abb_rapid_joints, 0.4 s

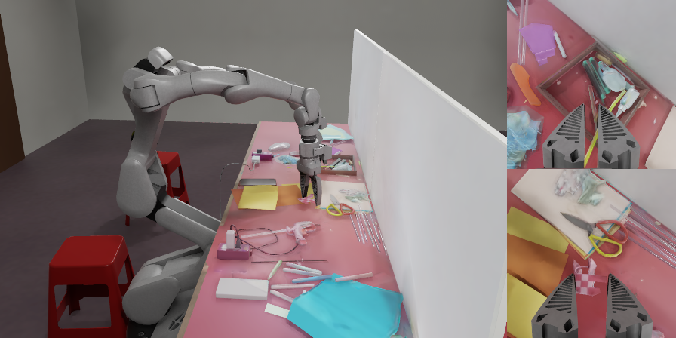R joints 33 2 -134 -44 126 -67 7, 586 -36 63, 7 5 -100, 60 -80 0, 77. L joints -8 63 92 -67 -145 32 50, 643 489 37, 35 14 -93, 65 -75 14, 29. Camera 542 -1766 810, -10 93 -34, 99 10 0
T_ROB_R: MoveAbsJ [32.9,2.5,-133.9,-43.8,125.5,-66.8,6.9], vmax, fine, tool0;
T_ROB_R: g_MoveTo 76.6;
T_ROB_L: MoveAbsJ [-8.2,63.5,92.0,-67.3,-144.6,31.7,49.7], vmax, fine, tool0;
T_ROB_L: g_MoveTo 29.4;

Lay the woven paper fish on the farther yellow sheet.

T_ROB_R: g_MoveTo 67.3;
T_ROB_L: MoveAbsJ [-8.1,61.4,92.3,-63.7,-144.0,32.7,48.0], vmax, fine, tool0;
T_ROB_L: g_MoveTo 29.1;
